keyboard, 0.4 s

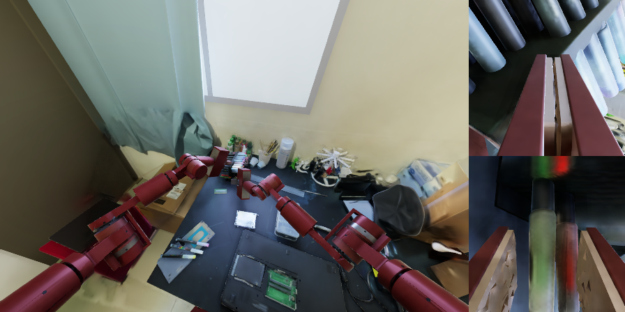R 14 661 553, -29 59 75, 5 -78 63, 21. L -30 569 592, 55 59 59, 41 -81 43, 0. Base. Camera 707, 0 66 75, 100 0 0

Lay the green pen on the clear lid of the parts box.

R> d4 f1 w3 x15
